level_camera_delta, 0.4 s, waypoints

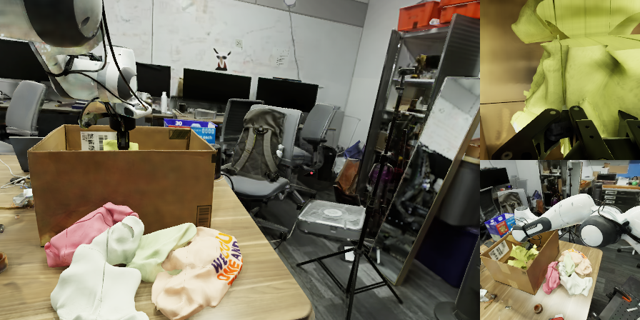R -350 277 840, -6 98 19, -36 -20 91, 21. Camera 465, 3 28 96, 100 -10 0

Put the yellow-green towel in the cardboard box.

R497552511501501496540
